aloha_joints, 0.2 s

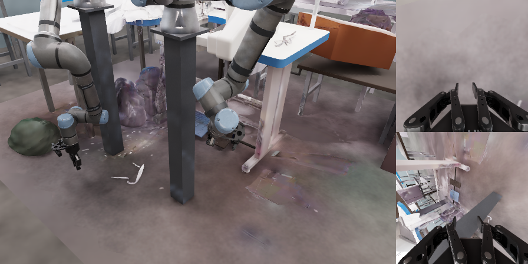R joints -182 -173 -120 -21 119 -40, -7 -490 510, 51 58 -64, -68 -19 -71, 57. L joints -230 -230 -56 16 90 50, -292 238 86, -1 0 -100, 17 99 0, 40. Camera -857 -1141 1213, 63 54 -55, 66 -75 2
[-4.010, -4.016, -0.975, 0.283, 1.571, 0.869, 0.45, -3.168, -3.013, -2.092, -0.361, 2.086, -0.692, 0.66]

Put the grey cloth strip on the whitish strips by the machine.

[-4.010, -4.016, -0.975, 0.283, 1.571, 0.869, 0.45, -3.420, -3.236, -2.025, -0.169, 1.979, -0.675, 0.65]
